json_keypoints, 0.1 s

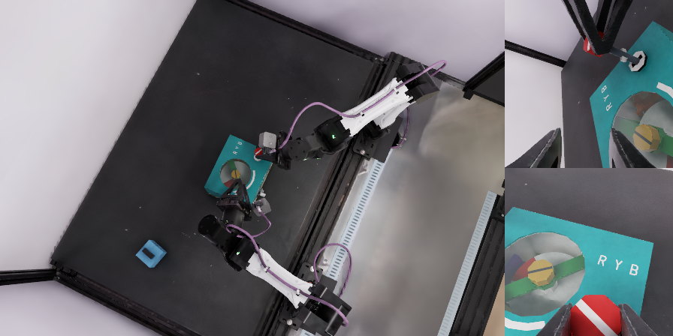R 301 -22 182, 80 31 -52, 36 -93 0, 23. L 309 99 209, 24 -92 -30, -49 15 -86, 27. Camera 192 275 1369, 9 -20 -98, -90 -43 0
{"right": {"points": [205.6, -58.7, 245.1, 293.2, -1.7, 182.3, 308.9, -42.3, 182.3]}, "left": {"points": [279.8, 210.1, 245.5, 297.3, 103.0, 189.2, 320.3, 96.0, 229.2]}}

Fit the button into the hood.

{"right": {"points": [207.0, -57.0, 230.9, 298.5, -12.3, 166.6, 305.6, -31.0, 166.8]}, "left": {"points": [279.7, 210.1, 245.5, 297.4, 103.0, 189.3, 320.2, 96.0, 229.1]}}
